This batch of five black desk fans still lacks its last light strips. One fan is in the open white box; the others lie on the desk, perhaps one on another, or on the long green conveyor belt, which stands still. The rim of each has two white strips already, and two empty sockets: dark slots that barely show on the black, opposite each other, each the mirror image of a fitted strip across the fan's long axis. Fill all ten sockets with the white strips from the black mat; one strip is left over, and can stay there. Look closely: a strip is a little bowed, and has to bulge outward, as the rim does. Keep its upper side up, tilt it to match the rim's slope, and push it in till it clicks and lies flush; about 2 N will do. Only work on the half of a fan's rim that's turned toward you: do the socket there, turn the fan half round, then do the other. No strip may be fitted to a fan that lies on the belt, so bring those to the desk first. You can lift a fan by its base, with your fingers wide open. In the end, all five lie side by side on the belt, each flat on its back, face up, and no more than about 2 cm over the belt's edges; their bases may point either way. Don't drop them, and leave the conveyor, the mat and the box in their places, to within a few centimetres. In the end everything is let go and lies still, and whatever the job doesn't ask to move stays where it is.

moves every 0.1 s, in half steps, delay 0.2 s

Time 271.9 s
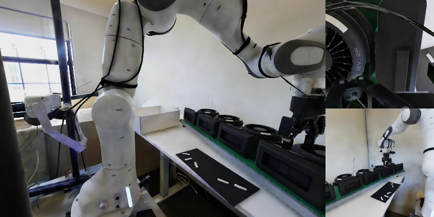C511 R605550344500600500402500480086e493443355

R491546500
R491536500
R489528501
R490522503
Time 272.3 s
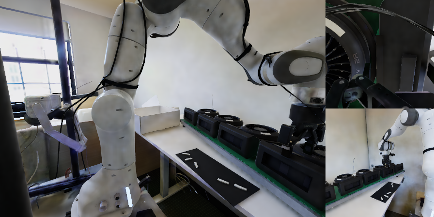C511 R605557344500600500402500480086e496444356

R490522503
R490522503
R490520503
R490516503
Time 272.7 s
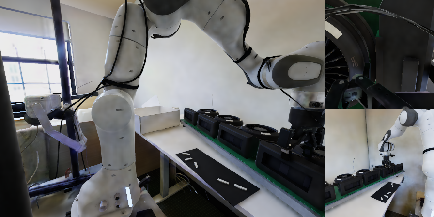C511 R605559344500600500402500480086e496445356

R490512503
R490510503
R490508503
R490508503
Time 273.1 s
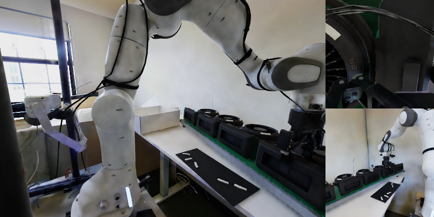C511 R605560344500600500402500480086e497445356

R490506503
R493502504
R495498503
R496496502
